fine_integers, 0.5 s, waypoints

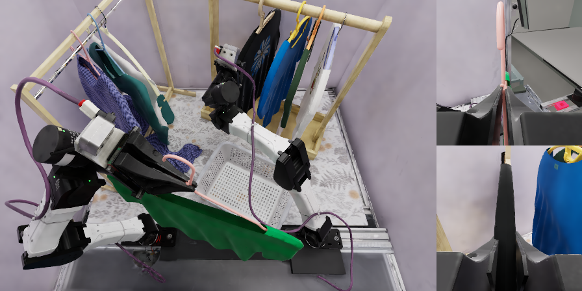R 474 -29 423, 85 -49 20, -50 -87 1, 16. L -30 87 607, -32 -89 31, -94 34 -1, 5. Camera -177 31 961, 52 2 -85, 2 -100 -1
47404,-2862,42288,17037,-4491,20868,1601,-3000,8715,60726,7584,-10919,10580,463

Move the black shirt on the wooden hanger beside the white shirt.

47223,-2958,43781,16997,-4609,20953,0,-3029,8739,60721,7570,-10930,10576,0
